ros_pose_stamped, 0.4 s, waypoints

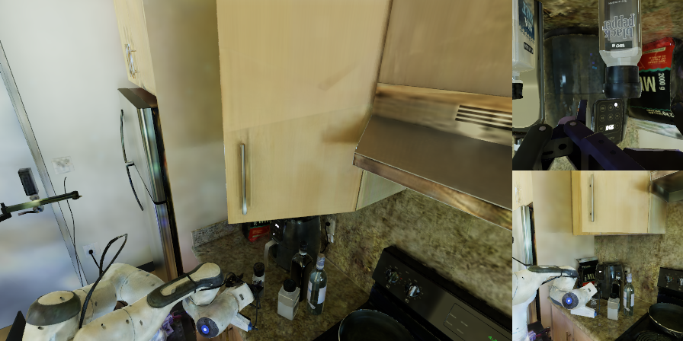R 433 -76 178, 73 59 -36, -61 79 6, 81. Camera 78 -812 1056, 41 81 -42, 89 -46 0
pose: {position: {x: 0.4328, y: -0.0759, z: 0.1777}, orientation: {x: -0.252, y: 0.784, z: 0.206, w: 0.529}}
gripper: {position: 0.0811}

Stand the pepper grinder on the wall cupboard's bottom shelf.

pose: {position: {x: 0.4835, y: -0.0314, z: 0.1486}, orientation: {x: -0.263, y: 0.743, z: 0.211, w: 0.579}}
gripper: {position: 0.0816}
